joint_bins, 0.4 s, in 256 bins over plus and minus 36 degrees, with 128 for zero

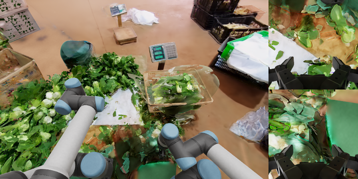R joints -152 -125 148 -113 -90 125, 126 -80 124, 0 0 -100, -99 12 0, 85. L joints -181 -112 128 -98 -96 141, 287 402 217, -14 -9 -99, -61 79 1, 84. Camera -110 67 987, 64 4 -77, 6 -100 -1

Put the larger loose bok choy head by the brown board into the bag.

128 128 128 128 128 128 255 189 95 188 102 127 135 255
